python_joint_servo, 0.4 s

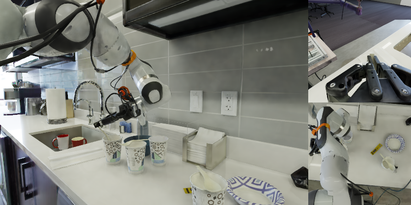R joints 3 34 4 -86 43 71 45, 485 255 178, -70 59 -39, 65 76 -3, 9. Camera 106 -423 345, 74 67 -10, 67 -74 -1
arm.servo_j([0.057, 0.594, 0.066, -1.504, 0.759, 1.239, 0.784])
arm.gripper.move(0.009)

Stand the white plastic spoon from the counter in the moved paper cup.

arm.servo_j([0.037, 0.683, 0.072, -1.438, 0.773, 1.213, 0.740])
arm.gripper.move(0.000)
